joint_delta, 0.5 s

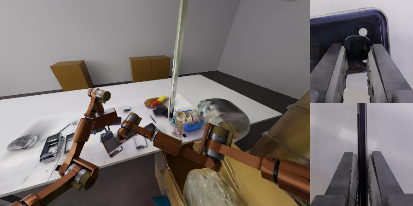R joints 12 103 37 -53 26 72 28, 738 223 87, 40 35 -85, 67 -74 1, 4. L joints -10 93 -90 -73 1 132 -52, 803 308 126, 0 1 -100, 54 -84 0, 8. Base. Camera 368 0 648, 82 0 -57, 0 -100 0

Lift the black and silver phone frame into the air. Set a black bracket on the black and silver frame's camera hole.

R512502486510516493507496 L504500500500500495500495 B500500500
